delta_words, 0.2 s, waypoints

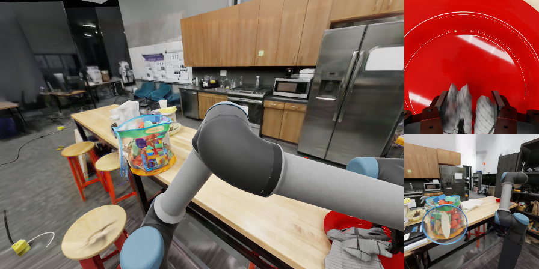R 515 530 304, -1 100 0, -6 0 -100, 43. Camera 588, -3 43 90, 100 6 0

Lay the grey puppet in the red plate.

R right 3 up 14 away 2 tipright 1 close 40
